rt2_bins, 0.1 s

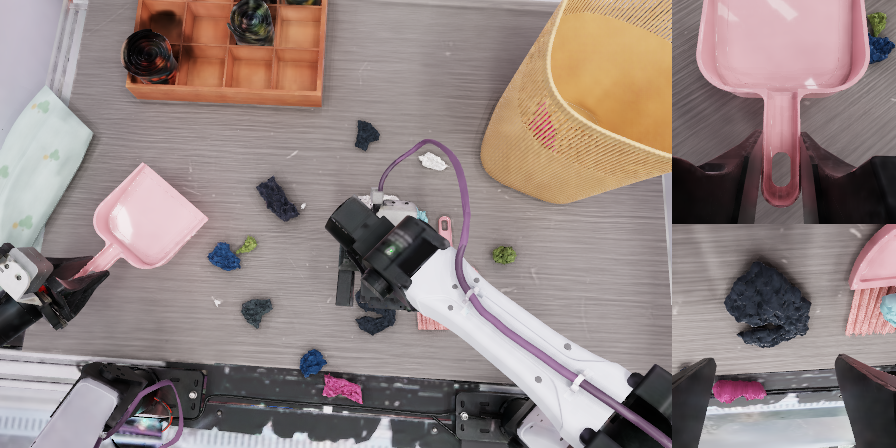R 172 -71 63, -2 -2 -100, 0 -100 2, 87. L 187 361 112, 72 -52 -46, -59 -81 0, 25. Camera 161 -1 751, 18 1 -98, 7 -100 0

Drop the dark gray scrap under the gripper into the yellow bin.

0 128 128 126 128 128 128 1 128 128 128 128 128 128 255
